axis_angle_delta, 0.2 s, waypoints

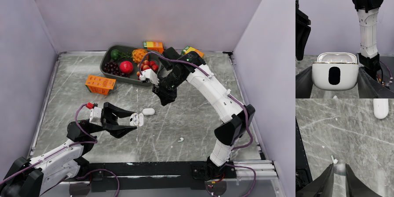R 236 -62 253, -7 49 -87, 98 -11 -14, 17. L 130 60 295, 4 -91 41, -100 -4 1, 54. Camera -191 15 961, 53 -2 -85, -2 -100 1

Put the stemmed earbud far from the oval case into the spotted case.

right position: -0.2 2.5 3.3; rotation: 0.92 -0.09 0.39 12.6; gripper: 1.0
left gripper: 1.3
